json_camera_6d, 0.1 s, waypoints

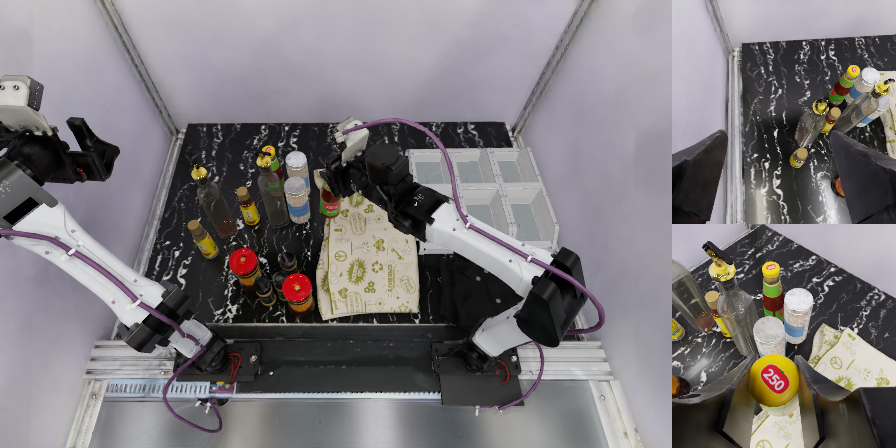R -14 -118 822, -66 -49 57, 73 -59 34, 32. L -419 -130 638, 10 -66 74, 100 7 -7, 86. Camera 951, -1 -51 -86
{"right": {"position": [-0.014, -0.118, 0.822], "rotation": [-0.167, -0.641, -0.749, 0.735, -0.587, 0.339], "gripper": 0.032}, "left": {"position": [-0.419, -0.130, 0.638], "rotation": [0.008, -0.745, -0.667, 0.995, 0.070, -0.066], "gripper": 0.086}}

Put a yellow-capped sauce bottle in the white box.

{"right": {"position": [0.041, -0.106, 0.855], "rotation": [-0.211, -0.722, -0.658, 0.818, -0.500, 0.286], "gripper": 0.000}, "left": {"position": [-0.419, -0.130, 0.639], "rotation": [0.010, -0.746, -0.665, 0.996, 0.065, -0.058], "gripper": 0.086}}
